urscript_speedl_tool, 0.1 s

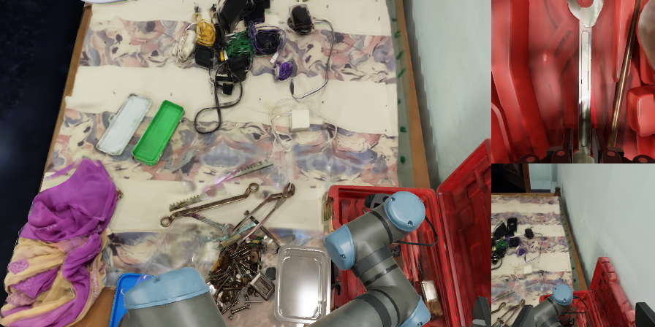R 261 429 53, 24 57 79, 97 -10 -22, 88. L 297 1121 287, -1 100 0, 97 1 -23, 20. Camera 1160, 0 90 43, 100 0 0

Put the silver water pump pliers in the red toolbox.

speedl(in_tool([0.000, 0.000, 0.000, 0.00, 0.00, 0.00]), a=5) # right
rq_move(0) # right
speedl(in_tool([0.004, -0.016, -0.141, 0.00, 0.00, 0.00]), a=5) # left
rq_move(194) # left
